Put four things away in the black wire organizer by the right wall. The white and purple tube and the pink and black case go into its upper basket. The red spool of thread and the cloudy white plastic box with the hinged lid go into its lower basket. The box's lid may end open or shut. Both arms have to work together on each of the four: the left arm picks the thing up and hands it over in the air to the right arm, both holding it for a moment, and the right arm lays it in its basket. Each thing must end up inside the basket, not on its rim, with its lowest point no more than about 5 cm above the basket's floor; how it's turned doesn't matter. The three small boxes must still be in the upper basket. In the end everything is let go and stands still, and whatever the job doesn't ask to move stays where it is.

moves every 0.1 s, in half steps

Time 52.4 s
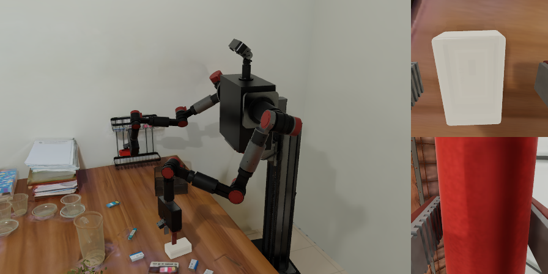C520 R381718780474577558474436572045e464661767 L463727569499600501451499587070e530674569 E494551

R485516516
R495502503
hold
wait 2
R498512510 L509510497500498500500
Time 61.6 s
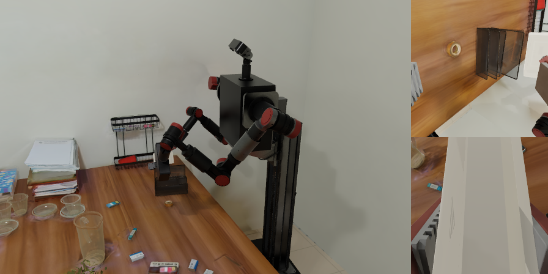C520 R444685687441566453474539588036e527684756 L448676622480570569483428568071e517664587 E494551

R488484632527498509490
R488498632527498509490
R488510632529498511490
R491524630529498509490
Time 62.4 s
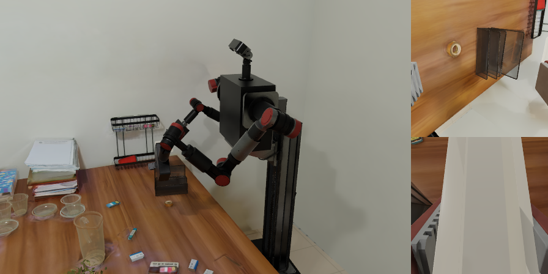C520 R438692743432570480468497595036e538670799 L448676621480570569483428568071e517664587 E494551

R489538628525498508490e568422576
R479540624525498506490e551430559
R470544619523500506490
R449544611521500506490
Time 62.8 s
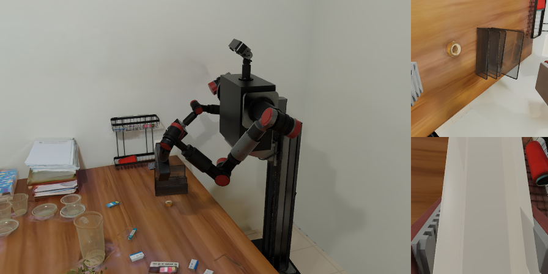C520 R433702770428569492468478592036e546656812 L448676622480570569483428568071e517664587 E494551

R432546602517500505490
R424548593515498507490
R421554588513498504490
R430574570508500501490
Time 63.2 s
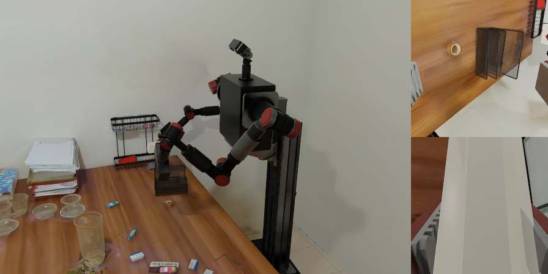C520 R417714790426568499468466589036e538654817 L448676622480570569483428568071e517664587 E494551

R439590553
R456578535
R469562527
R479542517
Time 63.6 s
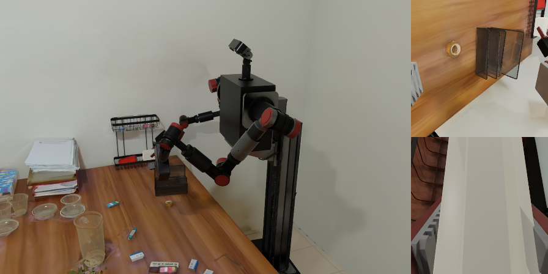C520 R409730798426568499468466588036e530658816 L448676622480570569483428568071e517664587 E494551

R486528514
R491512505500500502514
R498502500500500502513
R500500500500500500510
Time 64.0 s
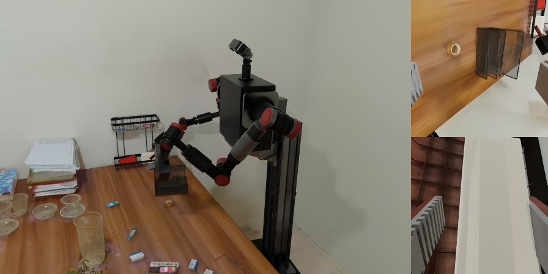C520 R407732799426567499468466589048e528659816 L448676622480570569483428568071e517664587 E494551

hold
hold
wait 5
R507486493
R514470488
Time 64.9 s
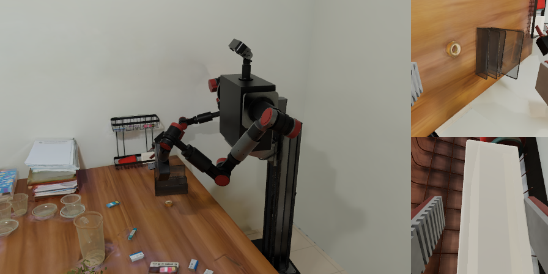C520 R407730798426567499468466588048e529658816 L448676622480570569483428568071e517664587 E494551

R523456483
R530444479
R542426464
R552410454
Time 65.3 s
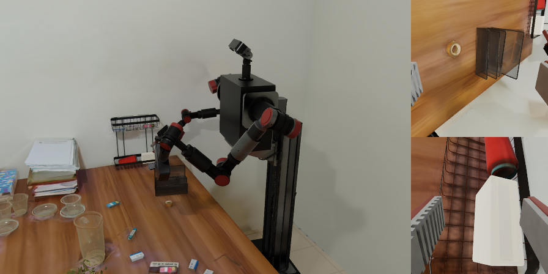C520 R415715791425567499468466588048e537656816 L448676622480570569483428568071e517664587 E494551

R567424438
R578442421
R574446419502500500522
R569450422500500500522
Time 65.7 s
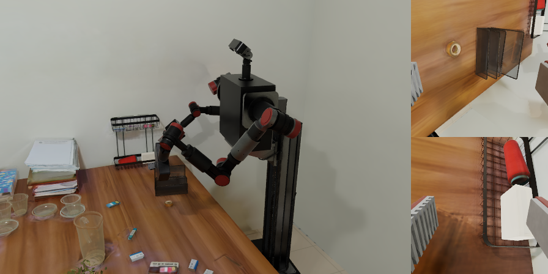C520 R430702774426567499468465588062e545656813 L448676622480570569483428568071e517664587 E494551

R506472489500500500513
R442498559
R442502559
R461500538
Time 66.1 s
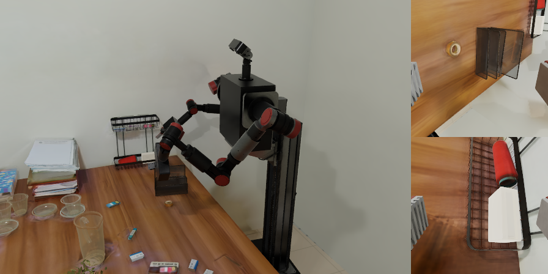C520 R424701782426567500468466588069e542655816 L447676622480570569483428568071e517664587 E494551

R481500519
R495500505
hold
hold
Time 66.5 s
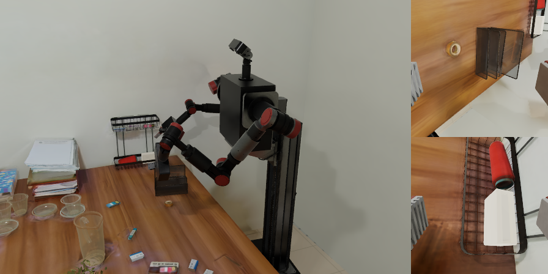C520 R422701784426567500469465588069e540654817 L447676622480570569483428568071e517664587 E494551

hold
hold
hold
hold
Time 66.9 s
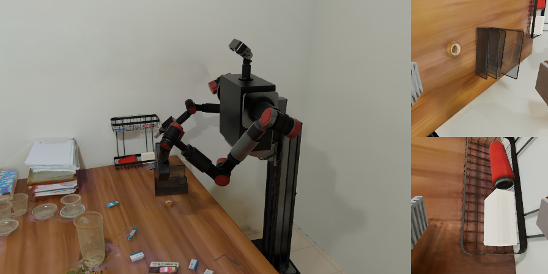C520 R422701784426567500469465588069e540654817 L447676622480570569483428568071e517664587 E494551

hold
hold
hold
hold
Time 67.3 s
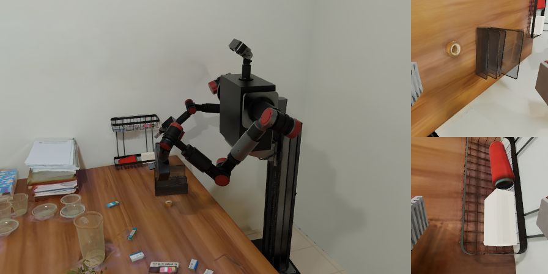C520 R422701784426567500469465588069e540654817 L447676622480570569483428568071e517664587 E494551

hold
hold
hold
hold
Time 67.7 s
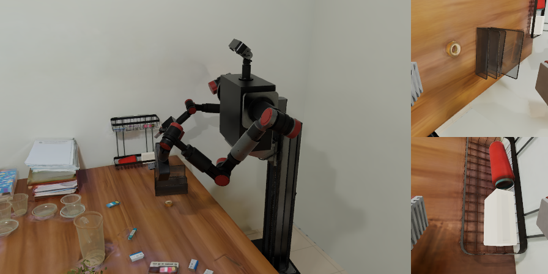C520 R422701784426567500469465588069e540654817 L447676622480570569483428568071e517664587 E494551

done
